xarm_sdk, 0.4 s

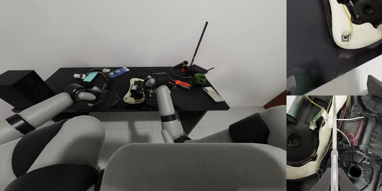R 547 23 130, 60 13 -79, 22 -97 1, 7. L 479 251 134, 61 -28 -74, -42 -91 0, 75. Base. Camera 64 59 571, 70 0 -71, 0 -100 0
right.set_servo_cartesian([547.2, 23.3, 129.9, 179.4, -38.0, 13.3])
right.set_gripper_position(66)
left.set_servo_cartesian([479.2, 250.8, 134.5, 179.9, -42.4, -24.7])
left.set_gripper_position(712)
base.move(0.0, 0.0, 0.0)

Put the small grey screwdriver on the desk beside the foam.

right.set_servo_cartesian([547.1, 22.5, 129.6, 179.3, -38.0, 13.3])
right.set_gripper_position(6)
left.set_servo_cartesian([479.1, 250.8, 134.4, 179.9, -42.4, -24.7])
left.set_gripper_position(716)
base.move(13.6, 5.7, 1.3)
